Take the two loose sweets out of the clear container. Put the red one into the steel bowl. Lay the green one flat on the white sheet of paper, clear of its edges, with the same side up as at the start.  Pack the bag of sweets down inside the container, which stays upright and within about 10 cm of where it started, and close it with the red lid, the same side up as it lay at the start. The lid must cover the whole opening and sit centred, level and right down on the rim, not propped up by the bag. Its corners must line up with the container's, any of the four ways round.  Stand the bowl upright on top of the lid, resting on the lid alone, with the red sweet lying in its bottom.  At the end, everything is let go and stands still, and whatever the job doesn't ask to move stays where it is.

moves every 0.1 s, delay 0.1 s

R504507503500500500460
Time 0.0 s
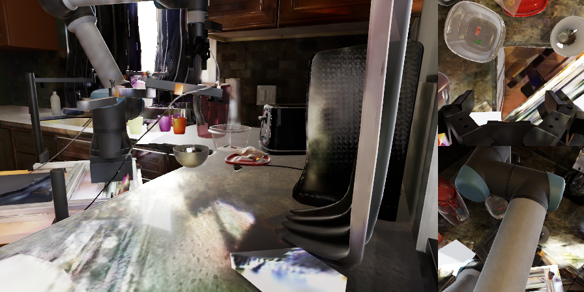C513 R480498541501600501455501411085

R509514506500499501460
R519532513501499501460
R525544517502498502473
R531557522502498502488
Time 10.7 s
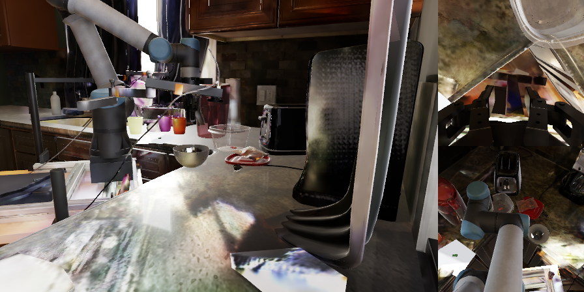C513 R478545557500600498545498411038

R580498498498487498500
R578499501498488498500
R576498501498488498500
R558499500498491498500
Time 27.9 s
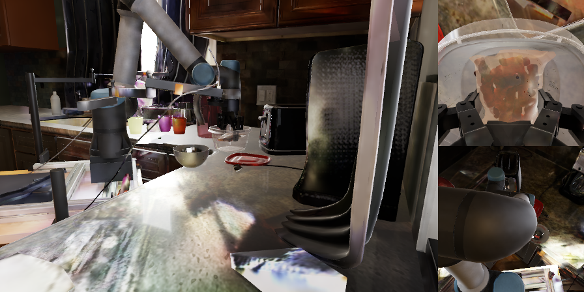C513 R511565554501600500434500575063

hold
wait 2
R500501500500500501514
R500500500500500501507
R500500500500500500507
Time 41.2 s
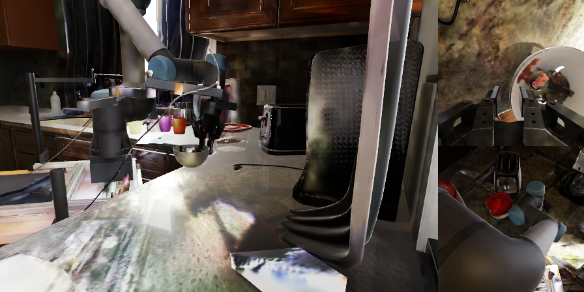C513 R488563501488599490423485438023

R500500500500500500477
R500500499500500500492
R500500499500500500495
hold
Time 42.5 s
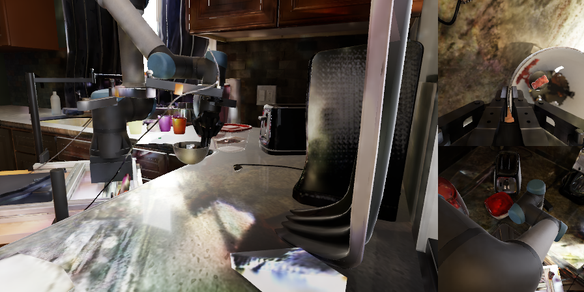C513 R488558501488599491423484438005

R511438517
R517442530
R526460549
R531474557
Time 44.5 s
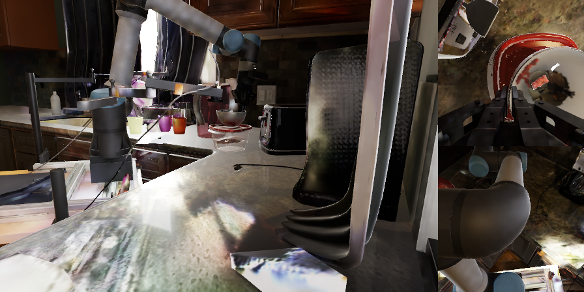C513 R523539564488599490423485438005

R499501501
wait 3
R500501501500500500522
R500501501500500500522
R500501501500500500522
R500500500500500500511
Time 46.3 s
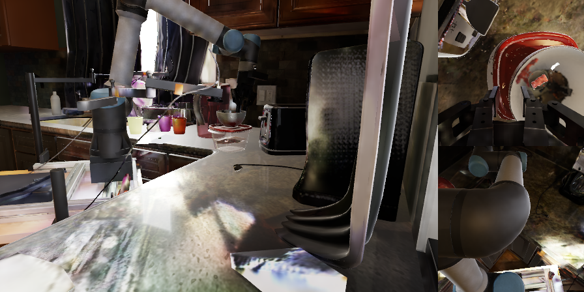C513 R524537565488599490423484438026

R507446506500500500540
R507447506500500499540
R505460504500500499540
R502480502500500499534
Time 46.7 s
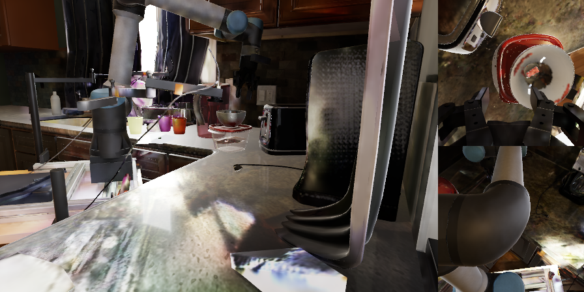C513 R525521566487599490423484438063

R502489501500500499522
R501497501500500499510
R501497500
R500497500
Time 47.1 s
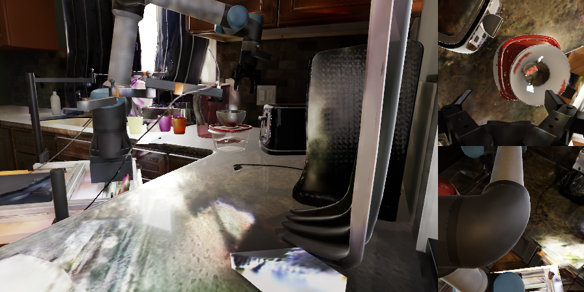C513 R526519566488599490423484438085

R500497500
R500497500
hold
hold
hold
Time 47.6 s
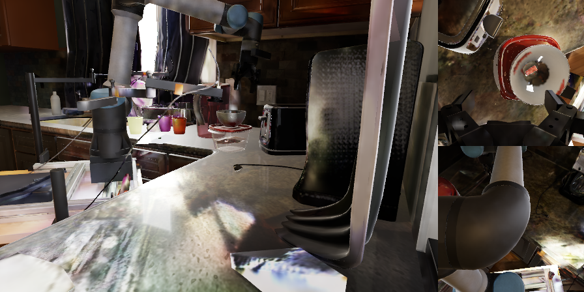C513 R526518566488599490423484438085

hold
hold
hold
hold
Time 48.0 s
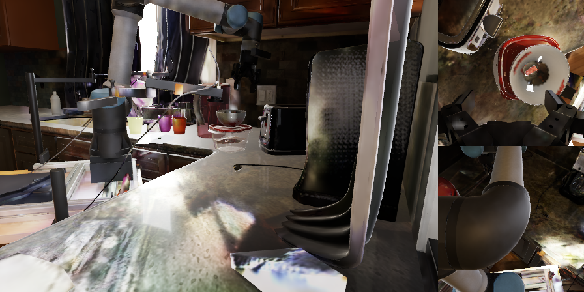C513 R526518566488599490423485438085

hold
hold
hold
hold
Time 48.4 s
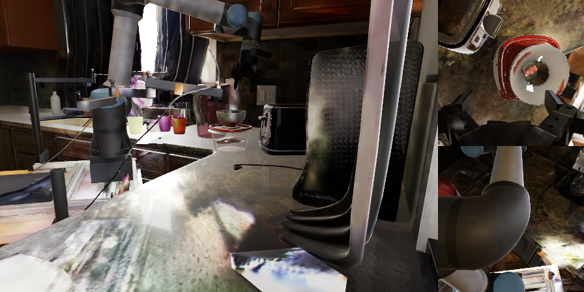C513 R526518566488599490423485438085

hold
hold
hold
hold
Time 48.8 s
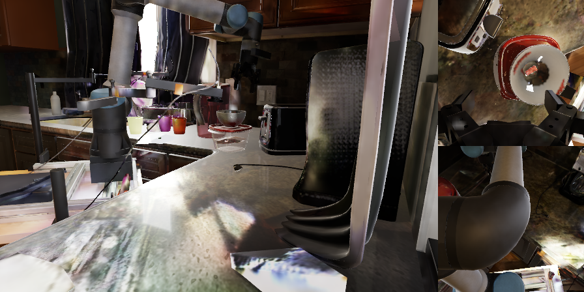C513 R526518566488599490423485438085

done
